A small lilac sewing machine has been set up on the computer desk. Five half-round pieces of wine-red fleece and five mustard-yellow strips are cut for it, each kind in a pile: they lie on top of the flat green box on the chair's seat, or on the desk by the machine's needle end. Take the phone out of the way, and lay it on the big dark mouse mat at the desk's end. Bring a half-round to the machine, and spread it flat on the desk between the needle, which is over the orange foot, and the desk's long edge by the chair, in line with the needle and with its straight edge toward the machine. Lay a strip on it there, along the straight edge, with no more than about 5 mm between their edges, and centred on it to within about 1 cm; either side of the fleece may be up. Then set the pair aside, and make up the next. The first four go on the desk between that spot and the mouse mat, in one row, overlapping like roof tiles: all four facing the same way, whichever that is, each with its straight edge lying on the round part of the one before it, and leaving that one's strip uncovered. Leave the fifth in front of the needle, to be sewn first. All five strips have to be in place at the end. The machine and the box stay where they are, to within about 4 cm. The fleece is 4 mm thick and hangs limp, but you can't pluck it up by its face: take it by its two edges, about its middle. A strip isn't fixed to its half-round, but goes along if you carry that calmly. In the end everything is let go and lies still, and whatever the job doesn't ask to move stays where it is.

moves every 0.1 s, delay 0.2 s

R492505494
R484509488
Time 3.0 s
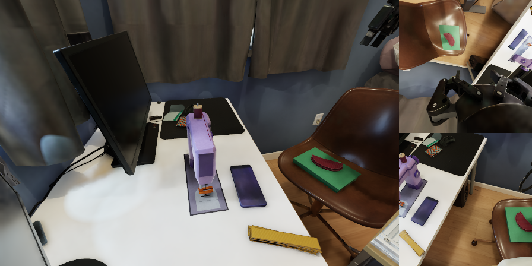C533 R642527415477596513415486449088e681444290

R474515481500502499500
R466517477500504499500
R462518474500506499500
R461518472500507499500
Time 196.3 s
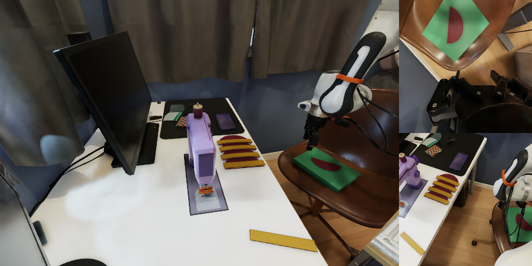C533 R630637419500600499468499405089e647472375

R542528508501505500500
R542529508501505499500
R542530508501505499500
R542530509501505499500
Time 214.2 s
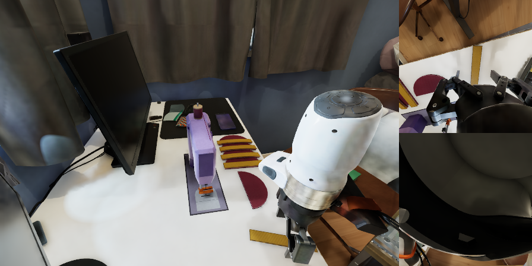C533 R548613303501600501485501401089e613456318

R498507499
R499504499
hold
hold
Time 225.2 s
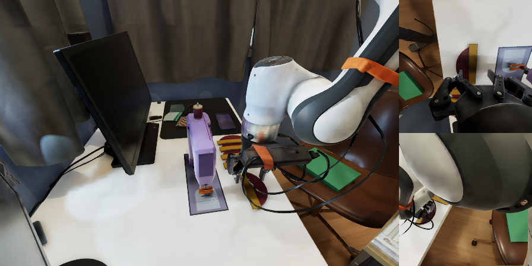C533 R536604342499600501401499489087e616455326

R516469499
R513481499
R510491499
R506498499
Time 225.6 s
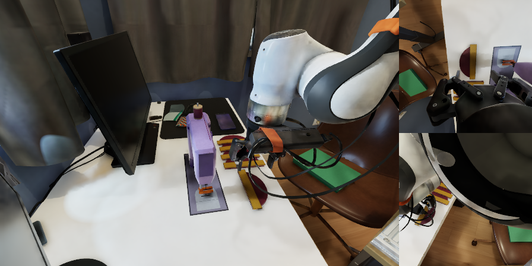C533 R538595342499600501401499489089e623451324

R504501500
R502501500
hold
hold
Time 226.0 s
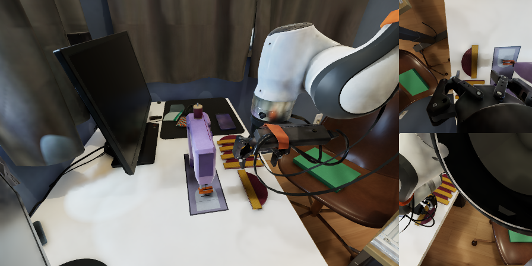C533 R540594342499600501401499489089e625449323

hold
hold
R498500501
R498499502
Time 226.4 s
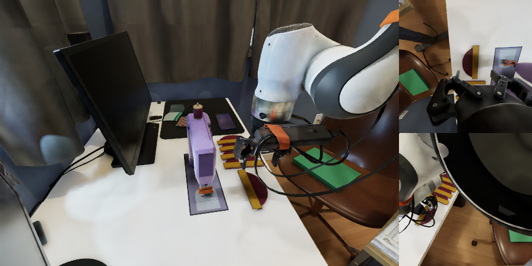C533 R541594342500600501401500489089e625449323

R498499502
R498500501
hold
hold
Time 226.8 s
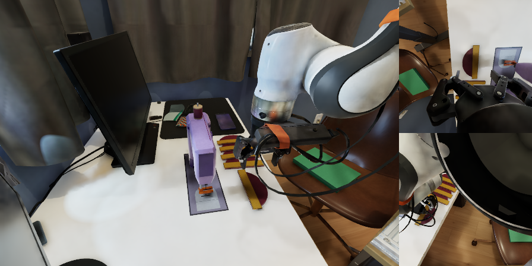C533 R540594342500600501401500488089e625449323

hold
hold
hold
hold
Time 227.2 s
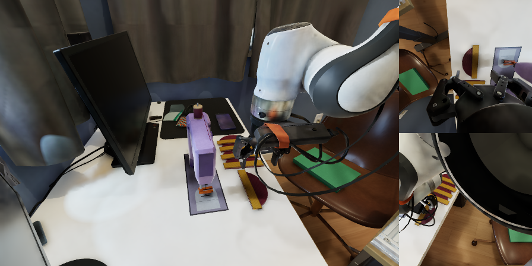C533 R540594342500600500401500488089e625449324

hold
hold
hold
hold
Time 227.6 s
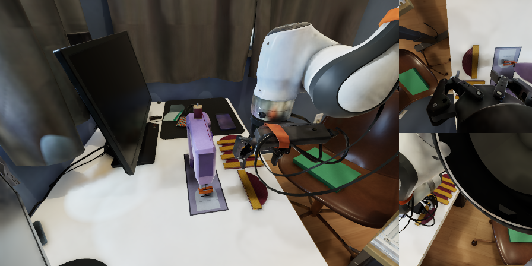C533 R540594342500600500401500488089e625449324

hold
hold
hold
hold
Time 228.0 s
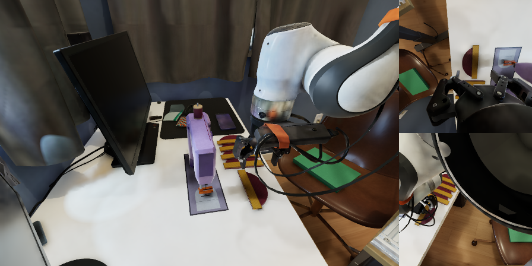C533 R540594342500600500401500488089e625449324

hold
hold
hold
hold
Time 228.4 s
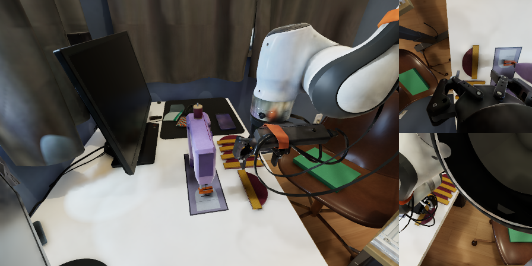C533 R540594342500600500401500488089e624450324

done
